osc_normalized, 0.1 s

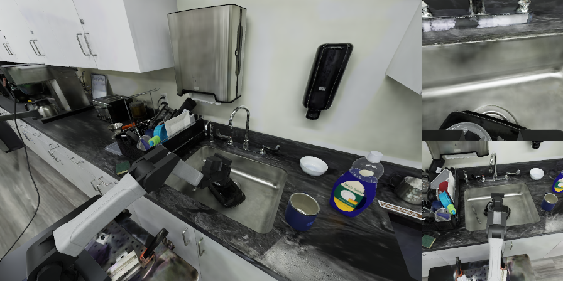R 647 -135 83, 87 -19 -45, -20 -98 1, 16. Camera 73 -404 721, 72 46 -52, 52 -85 -3

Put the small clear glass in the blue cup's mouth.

[0.000, -0.006, 0.003, 0.000, 0.000, 0.000, 0.57]
